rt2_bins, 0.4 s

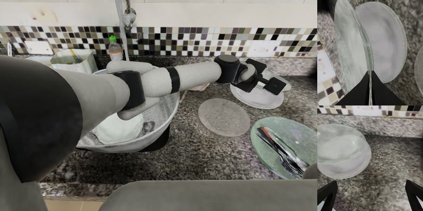R 421 -520 216, 88 8 -47, 9 -100 0, 89. L 537 -302 142, 38 -64 -67, -43 52 -74, 2. Base. Camera 63 57 509, 70 0 -72, -1 -100 0

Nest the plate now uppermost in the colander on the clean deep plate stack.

0 128 128 128 128 128 128 3 130 120 121 129 129 132 255 128 128 128
